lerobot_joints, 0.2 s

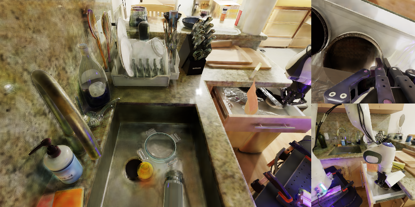R joints -17 24 -23 -140 28 162 -140, 338 -337 91, 1 -2 -100, -96 28 -1, 7. Camera 277 616 650, 58 -45 -68, -59 -81 3
{"j1.pos": -17.2, "j2.pos": 24.2, "j3.pos": -22.7, "j4.pos": -140.3, "j5.pos": 28.2, "j6.pos": 161.6, "j7.pos": -140.2, "grip.pos": 8}

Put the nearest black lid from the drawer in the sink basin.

{"j1.pos": -10.7, "j2.pos": 14.8, "j3.pos": -30.8, "j4.pos": -143.8, "j5.pos": 18.8, "j6.pos": 155.3, "j7.pos": -132.1, "grip.pos": 0}
